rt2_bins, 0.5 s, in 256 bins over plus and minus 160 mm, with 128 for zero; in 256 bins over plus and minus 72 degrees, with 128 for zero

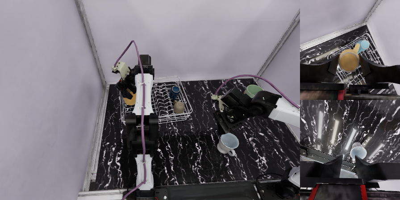R 236 -71 174, 28 17 -94, 41 -91 -5, 45. L 454 379 243, 41 67 -62, 90 -42 14, 72. Camera -115 290 836, 64 -3 -77, -5 -100 0

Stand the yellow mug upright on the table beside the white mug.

0 164 147 150 155 171 108 122 83 41 149 105 86 119 165
